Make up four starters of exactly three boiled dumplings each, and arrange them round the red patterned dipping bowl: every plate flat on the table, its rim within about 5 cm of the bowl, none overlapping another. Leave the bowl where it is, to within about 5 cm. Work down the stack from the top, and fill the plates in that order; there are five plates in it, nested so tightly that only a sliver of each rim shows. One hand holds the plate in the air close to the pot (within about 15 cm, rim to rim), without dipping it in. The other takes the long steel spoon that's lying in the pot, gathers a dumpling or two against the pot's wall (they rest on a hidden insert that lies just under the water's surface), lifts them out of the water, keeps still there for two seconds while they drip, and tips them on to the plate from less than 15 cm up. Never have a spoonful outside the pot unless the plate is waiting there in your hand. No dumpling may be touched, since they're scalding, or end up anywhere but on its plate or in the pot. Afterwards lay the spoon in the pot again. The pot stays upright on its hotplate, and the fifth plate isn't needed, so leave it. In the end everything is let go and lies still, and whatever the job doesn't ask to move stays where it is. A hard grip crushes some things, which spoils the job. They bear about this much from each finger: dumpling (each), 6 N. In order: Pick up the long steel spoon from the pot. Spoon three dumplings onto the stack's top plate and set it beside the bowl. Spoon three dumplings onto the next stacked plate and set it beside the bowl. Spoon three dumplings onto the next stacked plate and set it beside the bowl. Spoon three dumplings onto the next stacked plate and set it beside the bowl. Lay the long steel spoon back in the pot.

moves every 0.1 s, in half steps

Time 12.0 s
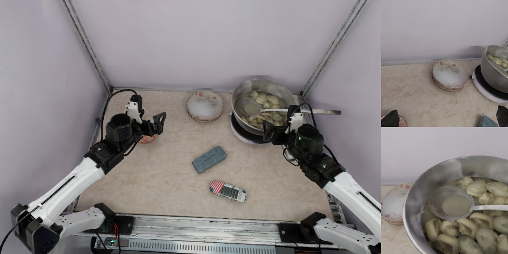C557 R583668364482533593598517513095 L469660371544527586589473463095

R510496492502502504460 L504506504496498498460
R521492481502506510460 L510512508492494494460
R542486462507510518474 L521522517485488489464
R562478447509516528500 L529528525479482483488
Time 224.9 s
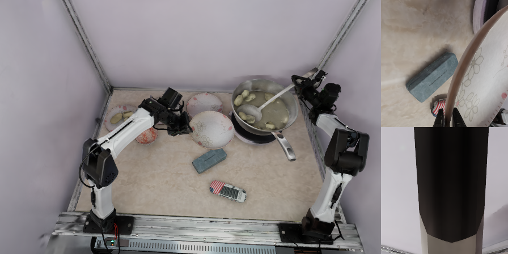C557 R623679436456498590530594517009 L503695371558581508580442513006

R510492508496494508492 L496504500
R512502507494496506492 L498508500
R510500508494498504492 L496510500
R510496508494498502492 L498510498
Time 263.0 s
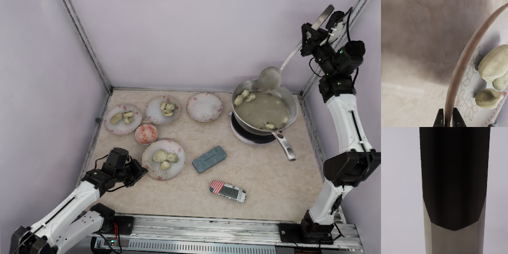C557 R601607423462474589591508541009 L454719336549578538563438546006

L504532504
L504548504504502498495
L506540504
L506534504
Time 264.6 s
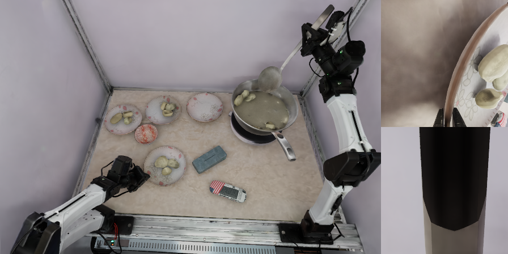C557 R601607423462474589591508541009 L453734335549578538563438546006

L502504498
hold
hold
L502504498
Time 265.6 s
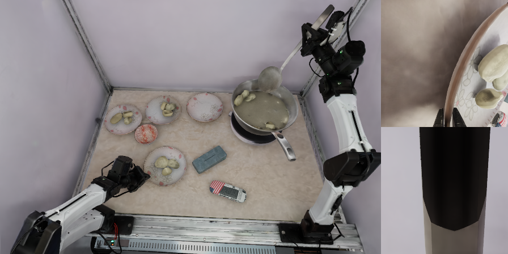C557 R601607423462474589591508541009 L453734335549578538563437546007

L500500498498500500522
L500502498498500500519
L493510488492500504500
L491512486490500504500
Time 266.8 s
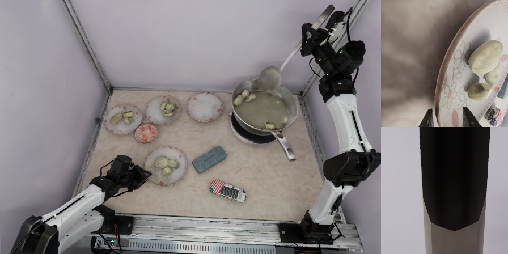C557 R601607423462474589591508541009 L454731335551577539562436545027

L481464485
L477456483
L475450481496500504500
L481442483492500506500
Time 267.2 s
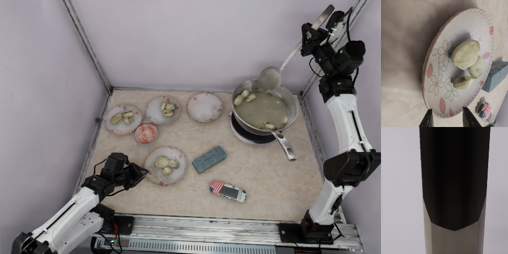C557 R601607423462474589591508541009 L452721335552575542561434544027

L487436485490498506500
L511440512488488507500
L530450535486478507500
L540476552484468509500
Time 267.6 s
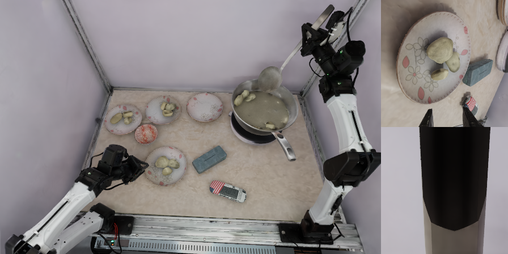C557 R601607423462474589591508541009 L456709337551575541560434546027

L541490566486462509500
L536490576494456508500
L536486586502460504500
L542482594508464502500
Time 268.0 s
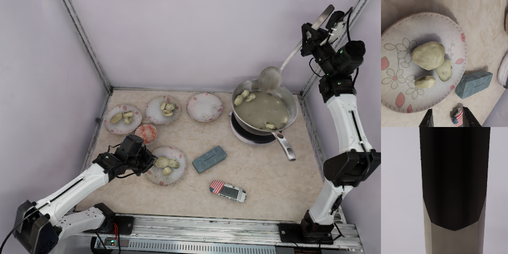C557 R601607423462474589591508541009 L464709346543581540556442559027

L542488596508468502500
L546494594508474502500
L548494594508478502500
L548494592508480502500
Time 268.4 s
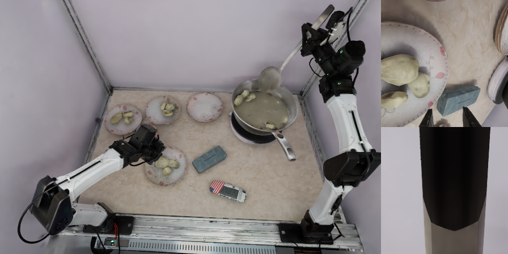C557 R601607423462474589591508541009 L473709358538582543551443564027

L548496592508480502500
L548498590508480502500
L548500588506482502500
L548502586506482504500
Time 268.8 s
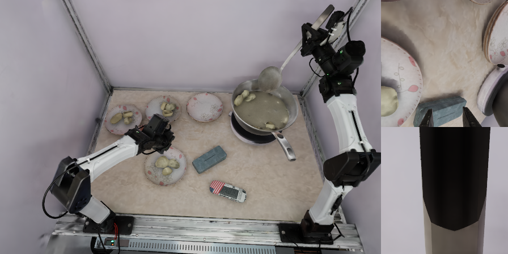C557 R601607423462474589591508541009 L482709371536582545547442567027

L548502586506482504500
L546504582506482504500
L544506580504482506500
L542510578502482506500
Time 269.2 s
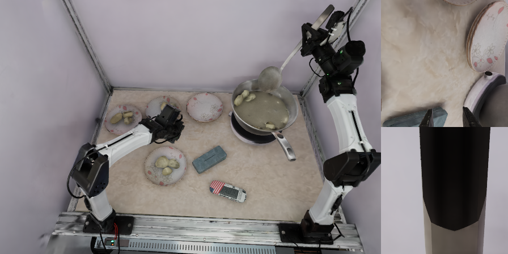C557 R601607423462474589591508541009 L492709384535580549543440568027

L540512576500482508500
L520514549498486508500
L514518541496486510500
L508518534496486510500
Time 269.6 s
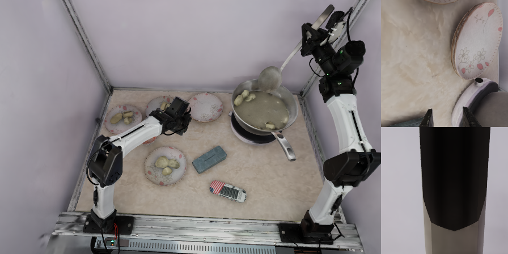C557 R601607423462474589591508541009 L498709393533580550540440570027

L514514539498486510500
L512518534498488510500
L505522526496488510500
L499520518496490510500
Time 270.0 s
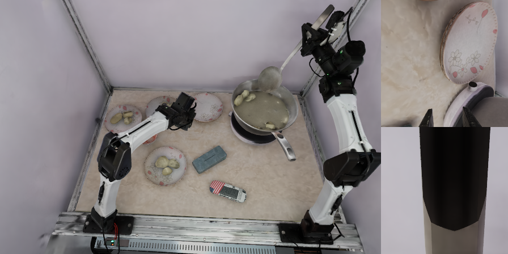C557 R601607423462474589591508541009 L503709399532580551538440571027

L495518516498490510500
L493516514498490510500
L495516514498490510500
L497516516498490510500
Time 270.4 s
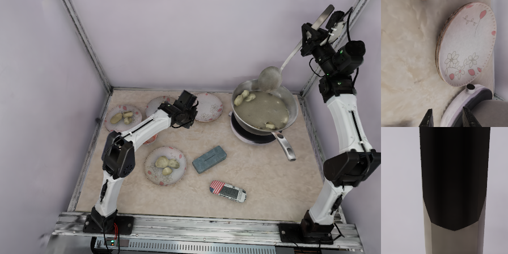C557 R601607423462474589591508541009 L505709401531580551537441572027

L497518514498492510500
L492518510498492510500
L488518505498492510500
L486516503500492510500
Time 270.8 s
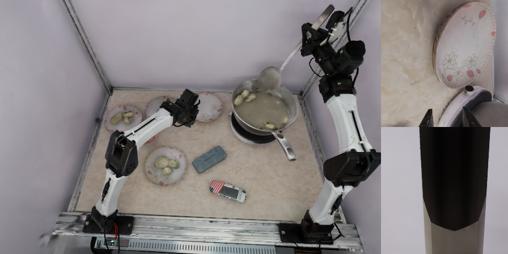C557 R601607423462474589591508541009 L506710403531581550536441572027

L486514501500494510500
L488514503500494510500
L488514503500494510500
L488514503500494508500
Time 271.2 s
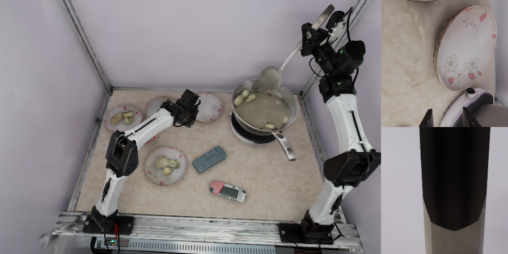C557 R601607423462474589591508541009 L505711403528581551537442573027

L492510500500496506500
L494504500
L496504500
hold
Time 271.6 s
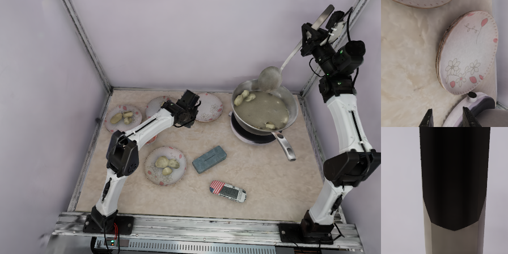C557 R601607423462474589591508541009 L504711403525582552537442573027

hold
hold
L502510502500500500518
L504518506500500500518
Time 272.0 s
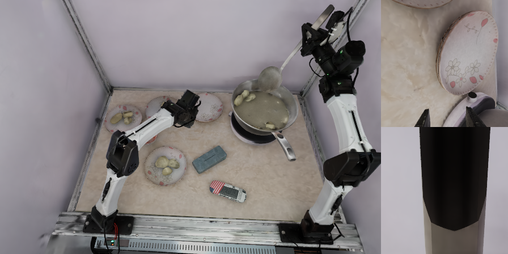C557 R601607423462474589591508541009 L504711403525582552537443573038

L509540516500500500511
L513556525
L518564533
L518556537
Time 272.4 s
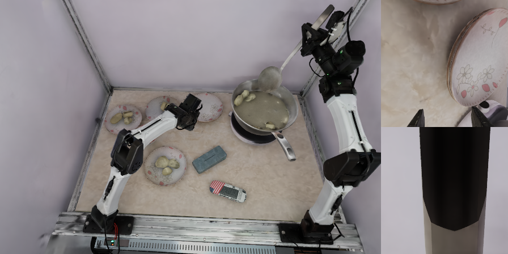C557 R601607423462474589591508541009 L505722404523584549538446575044

L518534537506500494500
L518514537508500492500
L520500537510502490500
L518498535510502492500
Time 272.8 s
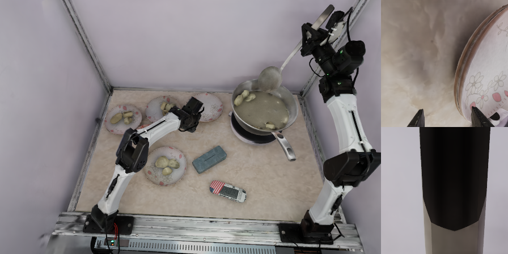C557 R601607423462474589591508541009 L507729407523584548538446575044

L513498529508502492500
L511500528508502494500
L509498528508502494500
L509496530508502494500
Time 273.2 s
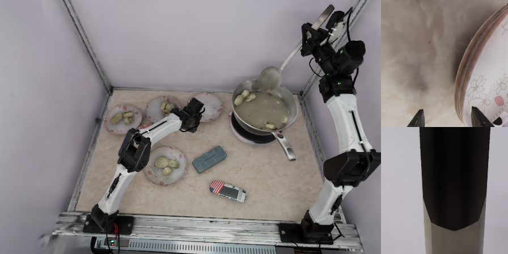C557 R601607423462474589591508541009 L508732408523584549538446575044

L509494528508502494500
L507494526506502494500
L505492526506502494500
L505488524506502494500
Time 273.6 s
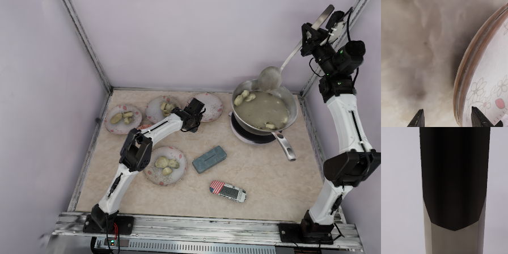C557 R601607423462474589591508541009 L509733410523584549538445575044

L503488522506502494500
L503486518506502494500
L503486518506502494500
L503486518506502494500
L503486518506502494500
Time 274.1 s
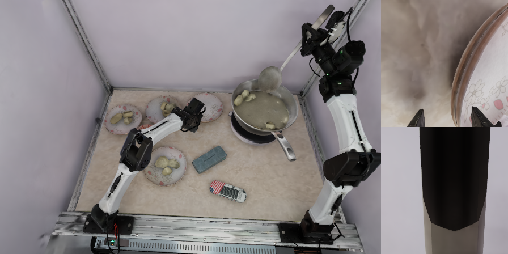C557 R601607423462474589591508541009 L509733411524583550537445574044

L503488514504502496500
L502490510
L504492504
L504498500
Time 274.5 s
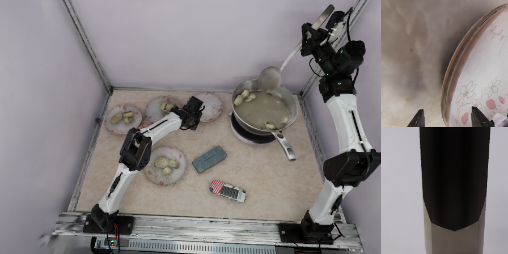C557 R601607423462474589591508541009 L509731412525582551537443573044

L504502498
hold
hold
L500502496
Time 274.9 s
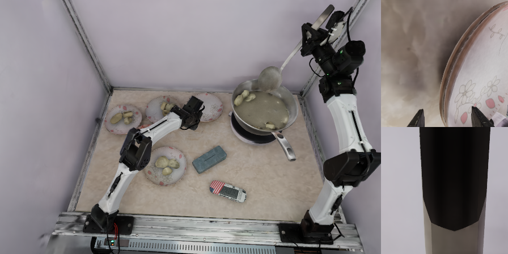C557 R601607423462474589591508541009 L509731413526582551537442573044

L500502496
L500504496500500500460
L500504498500500500460
L498504498500500500473
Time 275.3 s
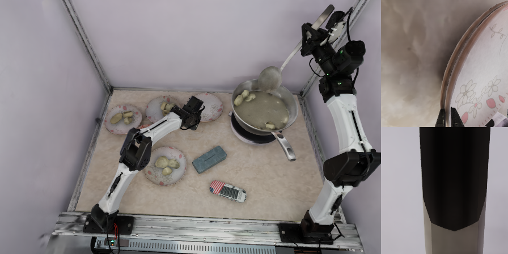C557 R601607423462474589591508541009 L509731413526582551537443573003

L498504500
hold
L500504498
hold
hold
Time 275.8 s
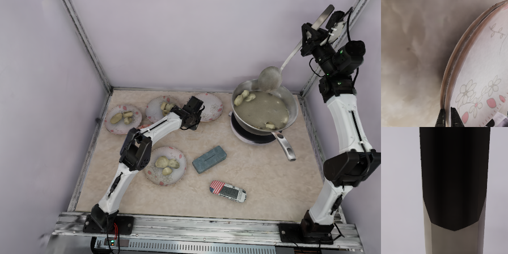C557 R601607423462474589591508541009 L509731413526582551537442573003

L498504498
L496502498
L496502498
L496500496
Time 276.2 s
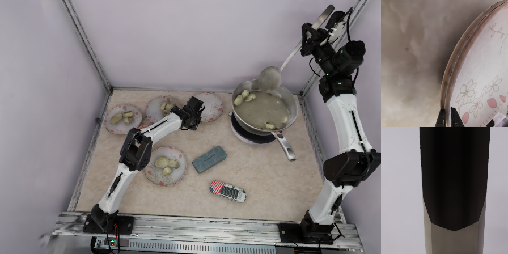C557 R601607423462474589591508541009 L510732413527581552537442572003

L498500496
L496500496
L496500496
L496500498
L496500496
L496500496
L496500496
L500494500
L502488506502500498498
L509468516508500494498
L517450525514500489498
L522422533519500485498
L524394543525500481498
L518362543529500477498
L518364543529500477498
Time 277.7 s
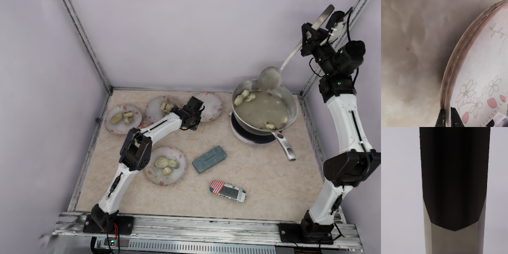C557 R601607423462474589591508541009 L509731413527581552537442573003

L518364545531500477498
L512332547535500474498
L512332547537500474498
L512334547535498474498
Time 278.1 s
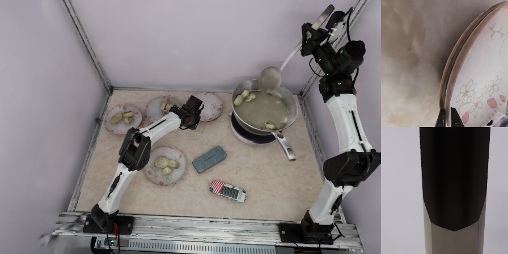C557 R601607423462474589591508541009 L508729413527581551536442573003

L516342547537498474498
L522356545535500476498
L526364543535502476498
L526366541535502476498
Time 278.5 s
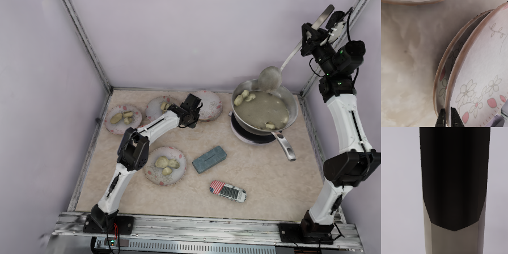C557 R601607423462474589591508541009 L508726413527581552535441573003

L505348530537500476498
L505360528535500476498
L485370513531498479498
L468414495523494485498
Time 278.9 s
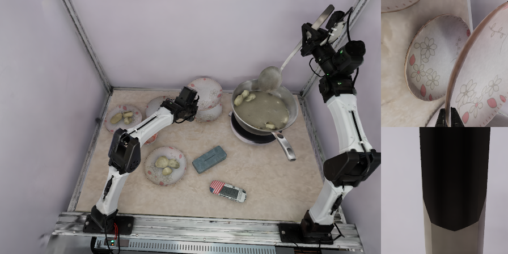C557 R601607423462474589591508541009 L506707413533572561529430566003

L451462474512492493498
L448490466506492498498
L449492468506490496498
L447486470510488494498
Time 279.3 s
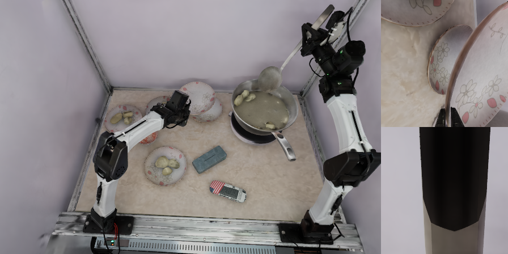C557 R601607423462474589591508541009 L496707404530574559529433569003

L447476472512486493498
L445470472514486493498
L445468474514484493498
L445476472512486493498
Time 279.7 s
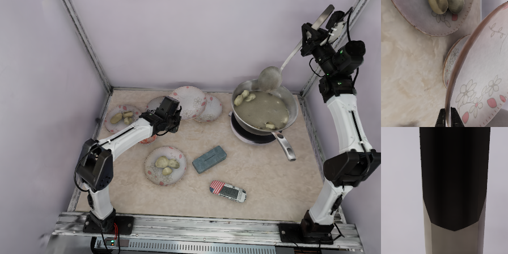C557 R601607423462474589591508541009 L486704394527575561526434570003

L441484471510484496498
L441490469508484496498
L441496469508484498498
L441496469506486498498
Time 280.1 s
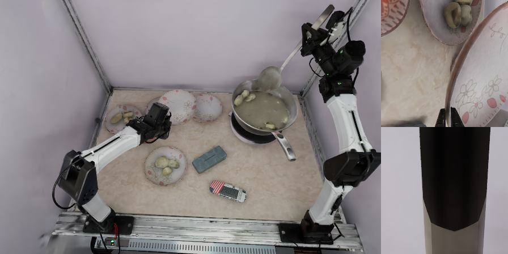C557 R601607423462474589591508541009 L475701385525575562522434572003

L438498467506486500498
L438502467504486500498
L436506461502484502498
L434512457498484504498
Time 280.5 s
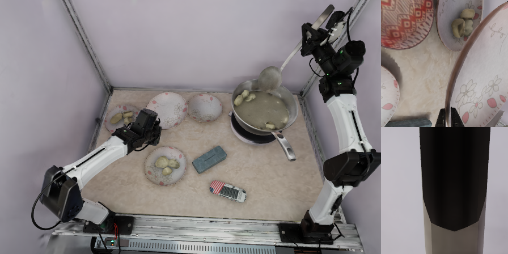C557 R601607423462474589591508541009 L465698377523573564517432571003

L434516457496484504498
L430518455494484506498
L428520455494484506498
L430522455494486508498
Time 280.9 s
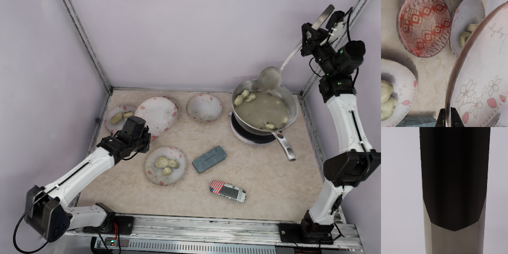C557 R601607423462474589591508541009 L455696367519573565512432573003

L430524453492486508498
L430524453490486508498
L432526453490486508498
L432528451488486509498
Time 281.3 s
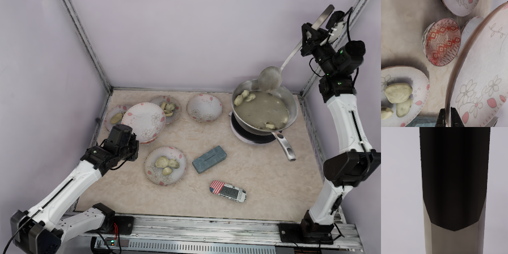C557 R601607423462474589591508541009 L444695358515574566508433574003

L432528449488488509498
L434530451486488509498
L432538453486490509498
L434546455484492509498
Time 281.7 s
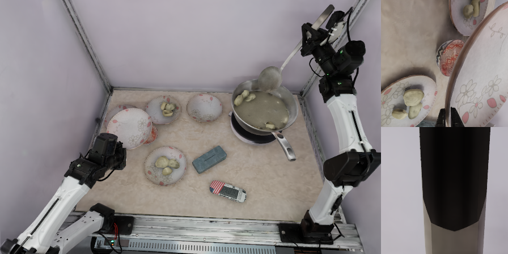C557 R601607423462474589591508541009 L432694349508574567502433574003

L440550459482494509498
L440558463480494509498
L443564469480496507498
L443568475480496507498
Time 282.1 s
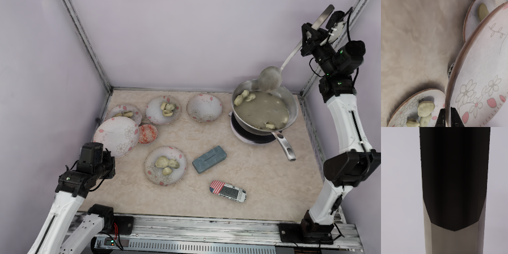C557 R601607423462474589591508541009 L420699341501576565496436576003

L449574478480498505498
L461570486484502505498
L472566491486506503498
L486550501488508501498
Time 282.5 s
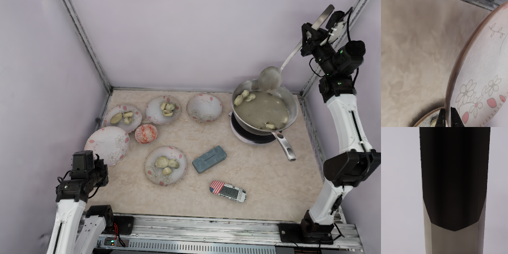C557 R601607423462474589591508541009 L411707336494580560492439579003

L496544508492510500498
L503540516494510498498
L505544516494510498498
L501540520496508498498
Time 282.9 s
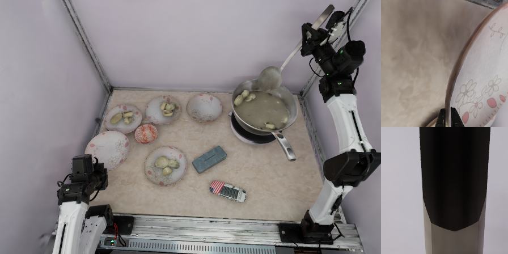C557 R601607423462474589591508541009 L410712334494581558494442581003

L501530524498506498498
L501522528502506498498
L503522528502506498498
L503524528502506498498
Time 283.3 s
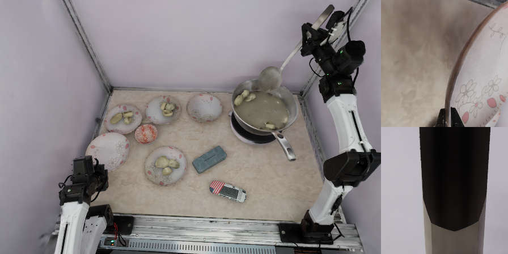C557 R601607423462474589591508541009 L409714334494581558494442581003

L503524526500506498498
L505520524500506498498
L505514526500506496498
L505510526500506496498
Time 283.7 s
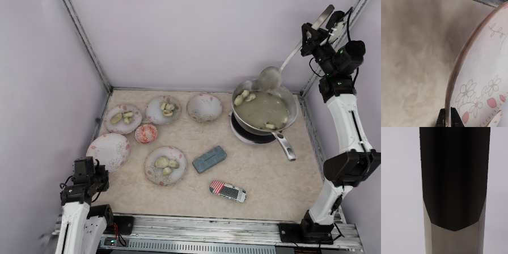C557 R601607423462474589591508541009 L409716334494581558494442581003

L505510526500506496498
L505510524500506498498
L505510524500506498498
L505510522
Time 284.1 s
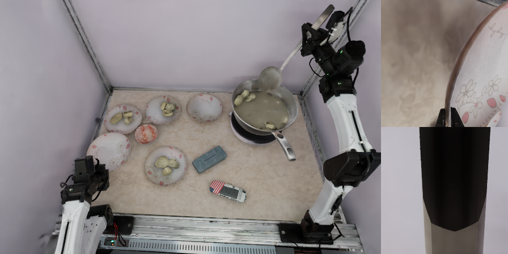C557 R601607423462474589591508541009 L410717335495581558494442581003

L505508516
L502502510
L502498506
hold
